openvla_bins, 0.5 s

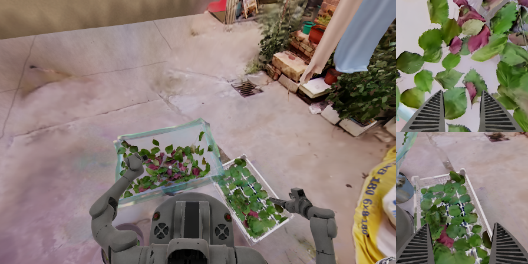R 502 395 1125, -15 5 99, 97 -16 16, 119. L -473 270 1400, -27 32 91, 51 85 -14, 73. Camera 1695, 1 -64 -77

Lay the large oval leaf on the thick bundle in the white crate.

141 132 126 123 126 125 252 120 131 135 107 89 139 156
